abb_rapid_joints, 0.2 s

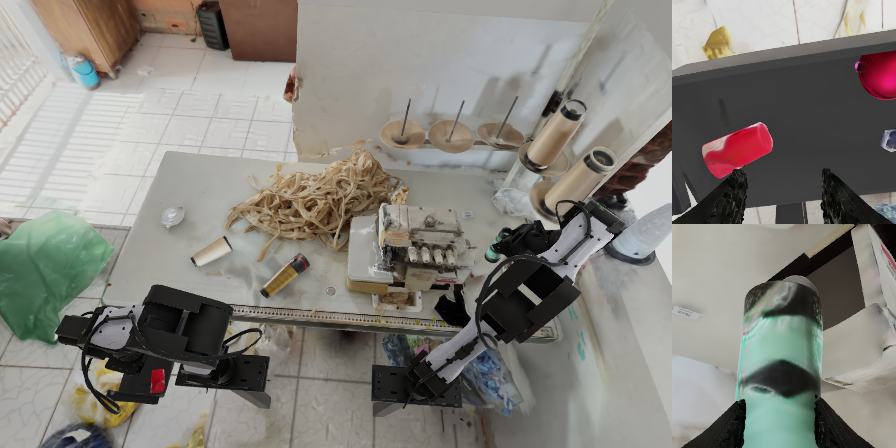R joints -47 109 98 -81 -35 87, 312 -416 160, 39 42 -82, -71 70 2, 28. L joints 85 72 31 -41 0 3, 18 428 8, 1 14 -99, 99 -15 -1, 39. Camera -138 -25 926, 53 1 -85, 7 -100 3
T_ROB_R: MoveAbsJ [-46.5,109.4,97.8,-81.1,-34.8,86.7], vmax, fine, tool0;
T_ROB_R: g_MoveTo 28.0;
T_ROB_L: MoveAbsJ [85.1,72.4,31.3,-40.7,0.0,3.4], vmax, fine, tool0;
T_ROB_L: g_MoveTo 39.2;

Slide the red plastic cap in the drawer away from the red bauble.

T_ROB_R: g_MoveTo 0.0;
T_ROB_L: MoveAbsJ [89.8,68.9,34.2,-45.0,7.3,31.3], vmax, fine, tool0;
T_ROB_L: g_MoveTo 40.0;
